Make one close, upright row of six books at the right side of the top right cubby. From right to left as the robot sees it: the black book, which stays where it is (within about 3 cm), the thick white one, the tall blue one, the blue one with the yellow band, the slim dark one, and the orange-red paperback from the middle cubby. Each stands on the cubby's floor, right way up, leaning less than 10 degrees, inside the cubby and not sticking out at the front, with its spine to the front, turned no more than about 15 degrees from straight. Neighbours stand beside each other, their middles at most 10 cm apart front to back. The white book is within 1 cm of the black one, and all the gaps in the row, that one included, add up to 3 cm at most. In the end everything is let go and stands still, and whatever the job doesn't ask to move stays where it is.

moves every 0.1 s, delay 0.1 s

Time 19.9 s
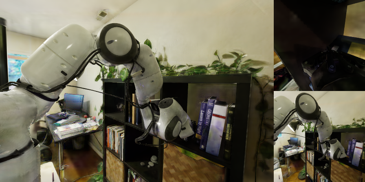C504 R586578414562565544553424536000e477473345

R510499491499503499500
R510499492499503499500
R510499492499503499500
R510499492
R509498492e501501498
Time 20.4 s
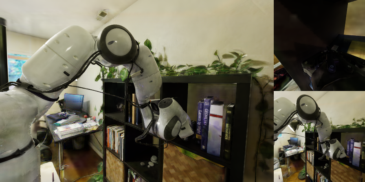C504 R586579413563565543554424535000e477473347

R510498492499503499500
R510498492500503499500
R510498492499503499500
R510499492
R510498492499503499500
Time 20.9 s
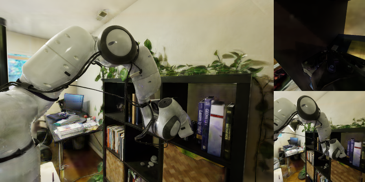C504 R587579413564565541555424534000e476473348

R510499492500503499500
R510499492500503499500
R510499492
R510499492499503500500
R510499492499503500500
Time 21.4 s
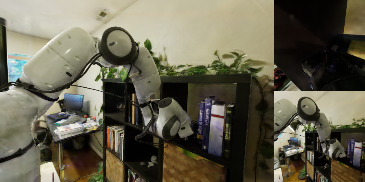C504 R588578413565564540556424533000e476473350

R509499492499503500500
R509499492499503499500
R509499492499503499500
R509499492499503499500
R509499491
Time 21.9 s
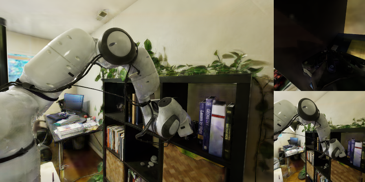C504 R589578413566565538557424532000e475473352

R510499491
R511499491500503499500
R511499491500503499500
R510499491499503499500
R509499491
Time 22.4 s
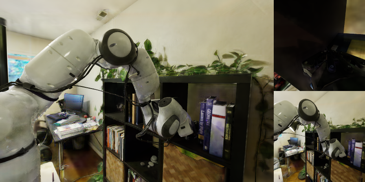C504 R590578413567565537557424530000e475474353

R510499491499503499500
R510499491
R510499491
R509499491499502499500
R510499491
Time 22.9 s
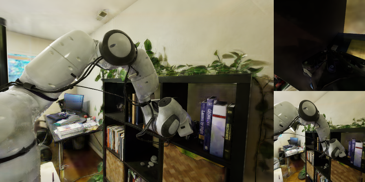C504 R591578413567565536558424530000e475474354

R510499490499503499500
R510499490
R508500491
R507500491
R507500491
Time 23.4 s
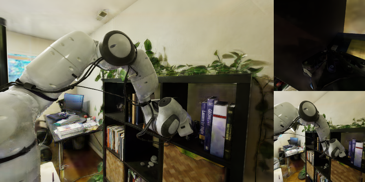C504 R591578413568565535558424529000e474474355

R507500491
R507500491
R507500491
R507500491
R507500491
R507500491
R507500491
R507500491
R507500491
R508500491
R509500491499502500500
R509500491
R510500490500503500500
R509500490500503499500
R510500490499503499500
R510500490499503499500
R510500490499503499500
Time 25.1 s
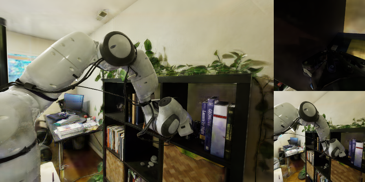C504 R592578413568565534559424527000e474475356

R509500490
R509500490
R509500489499503500500
R510500489499503500500
R510500489499503499500
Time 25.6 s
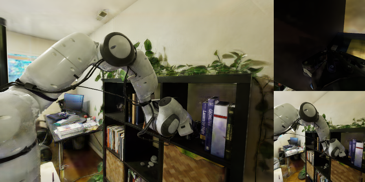C504 R593578413569565532559424526000e474475357

R510500489
R510500489499503499500
R510500489499503500500
R510500489499503500500
R509500489
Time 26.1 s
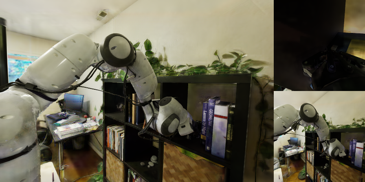C504 R594578412570565531560424525000e473475359

R510500489
R510500489
R511500489
R511500488
R510500488
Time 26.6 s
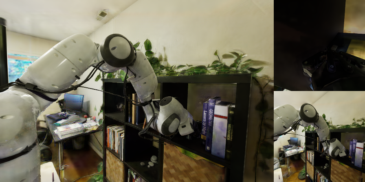C504 R595578412570565531560424525000e474476359

R510500488
R510500488
R511500488
R512500488
R512500488
R511500488
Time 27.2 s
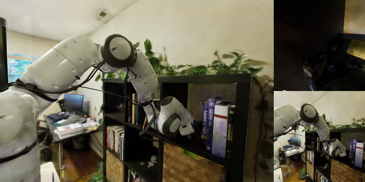C504 R596578412570565531560424525000e474476359

R510500488
R510500487
R511500487
R511500487
R511500487
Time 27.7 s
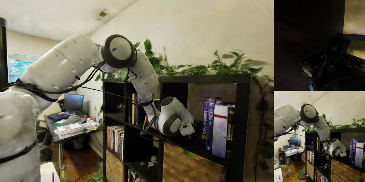C504 R596578412569565531560424525000e474476358

R500500500500500500500
R500500500
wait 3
R486494499499494499500
R473487500498488499500
R456483494497481499500
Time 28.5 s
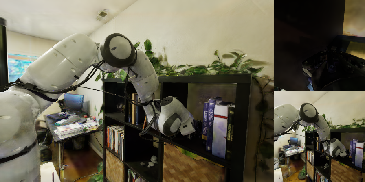C504 R594577413569564534557423530000e474475355

R451483489496476498500
R454488488494474494514
R461492488492473491505
R468496495489473488511
R472495495487473485500
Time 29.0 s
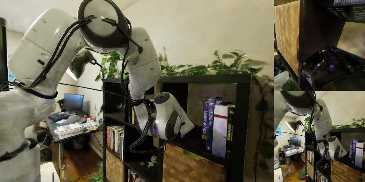C504 R572570408556563554528425560009e472464333

R475495491487474484515
R472497493487473484508
R474497490487473484515
R474497490487474484508e496496478
R484498495492485491507e497497482
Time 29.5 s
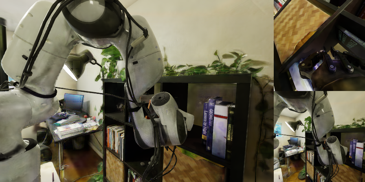C504 R559568404545563564470443577027e471462326

R495499498498497498500
R498500504
R499500504
hold
hold
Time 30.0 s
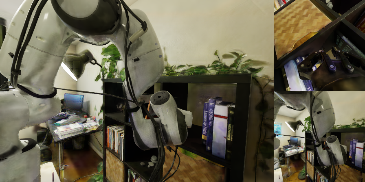C504 R556567403543563564462448576030e470461322

R498500502
hold
hold
hold
hold
